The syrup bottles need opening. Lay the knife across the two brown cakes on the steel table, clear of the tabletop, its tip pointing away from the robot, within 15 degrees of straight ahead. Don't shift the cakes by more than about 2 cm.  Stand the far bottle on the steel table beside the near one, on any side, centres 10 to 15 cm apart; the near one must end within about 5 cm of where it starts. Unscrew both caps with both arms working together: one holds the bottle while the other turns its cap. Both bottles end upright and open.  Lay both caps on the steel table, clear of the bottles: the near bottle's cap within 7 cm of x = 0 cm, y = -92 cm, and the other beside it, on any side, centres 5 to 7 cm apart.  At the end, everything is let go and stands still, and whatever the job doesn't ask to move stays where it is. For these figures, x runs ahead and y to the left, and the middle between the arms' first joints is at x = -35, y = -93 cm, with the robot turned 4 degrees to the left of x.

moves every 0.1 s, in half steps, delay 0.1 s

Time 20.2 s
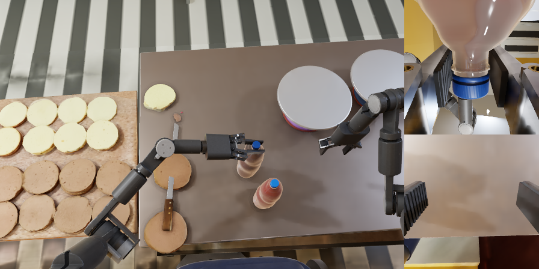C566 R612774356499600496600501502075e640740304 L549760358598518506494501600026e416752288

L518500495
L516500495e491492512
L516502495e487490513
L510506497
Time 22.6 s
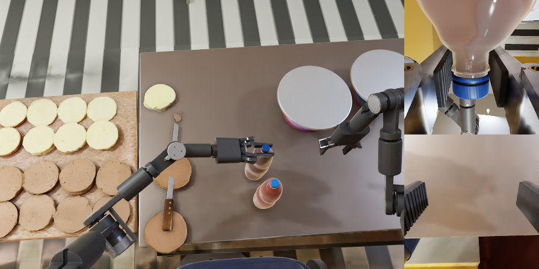C566 R612774356499600496600501502075e640740304 L557764356598517506493501600026e416749293

L498506500
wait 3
L500502500500498500540
L500502500500500500540
L500500500500500500540
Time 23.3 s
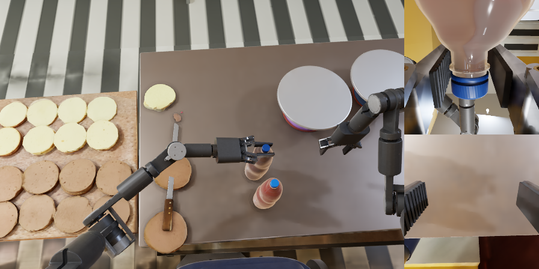C566 R612774356499600496600501502075e640740304 L557764356598517506494500600049e415749293

L500500500500498500526
L500500498500500500512
L500502500500500500506
hold
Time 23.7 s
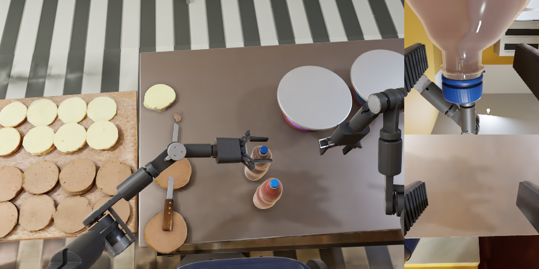C566 R612774356499600496600501502075e640740304 L557763356598517507493500600073e415749293

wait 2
L498508500
L498516500
L498518500
L498516500
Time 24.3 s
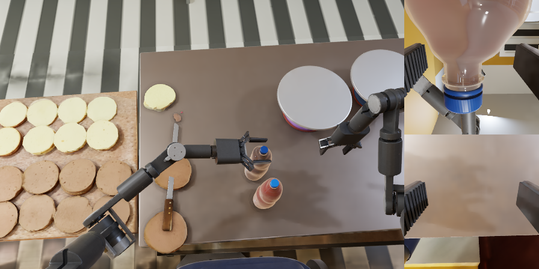C566 R612774356499600496600501502075e640740304 L557766356598517507493500600073e415749292

L498514500
L498510502
L498510502
L498510500e496496506
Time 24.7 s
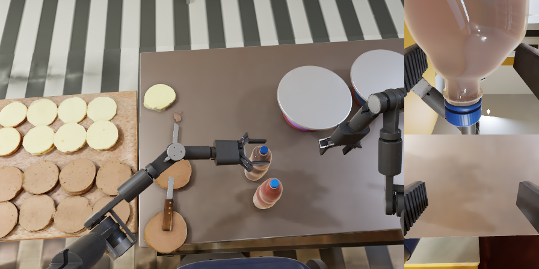C566 R612774356499600496600501502075e640740304 L556769356598517507493500600073e416750292

L498510500e494494508
L498512500
L498508500
L500506500
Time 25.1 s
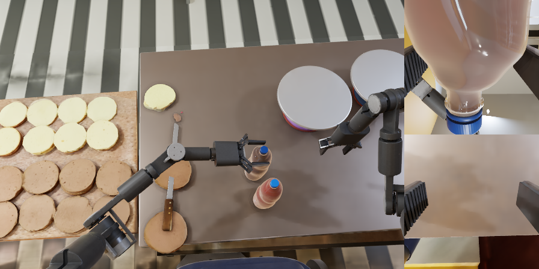C566 R612774356499600496600501502075e640740304 L556770356598517507493500600073e416750292

L500506500
L500506500
L498506502
L498504500
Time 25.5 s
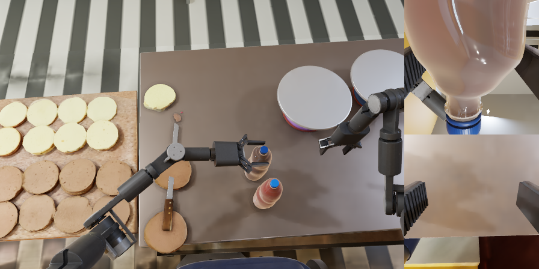C566 R612774356499600496600501502075e640740304 L556772356598517507493500600073e416750292

L498504500
L500506500e496494508
L500506500e496494508
L498506502
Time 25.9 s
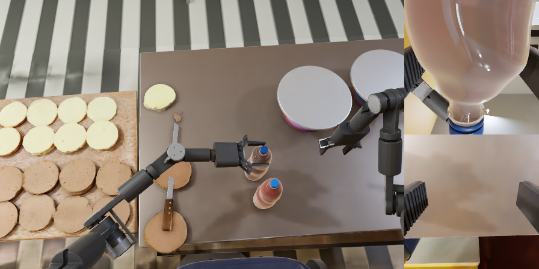C566 R612774356499600496600501502075e640740304 L556772356598516507493501600073e416750292

L498502502
L498502500500500500460
L496500500500500500460
L494500500500500500460
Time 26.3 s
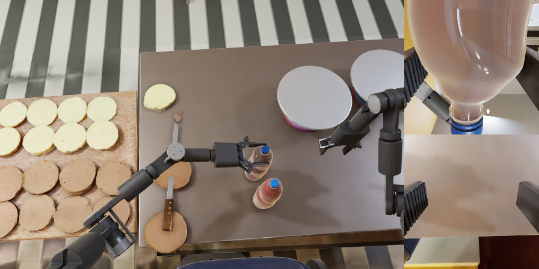C566 R612774356499600496600501502075e640740304 L556773356598517507493501600064e415749292

L496500500500500500460
L498500502500500500460
L498500502502500500460
hold
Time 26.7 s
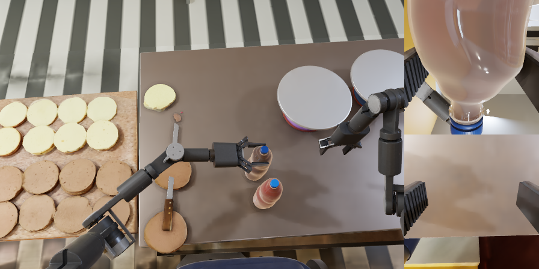C566 R612774356499600496600501502075e638739306 L555773355598517506493501600063e415749292

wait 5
R482496503e492496508
R437482511500500504500e470486526
R383460520499500510500e443470549
R341438521499498510500e418452566
R321420514502496504500e404434575
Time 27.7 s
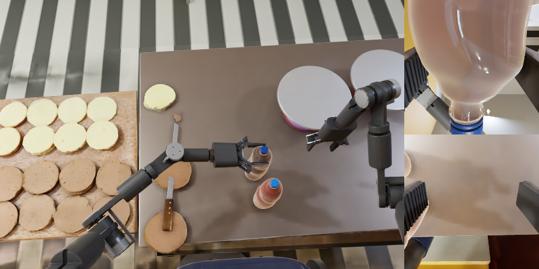C566 R595768359495600495600505500075e631735311 L555773355598517506494501600063e415749292

R322410502504494500500e398420572
R338408491504494496500e400412563
R367418485506496492500e411414549
R403434485509498490500e430428534
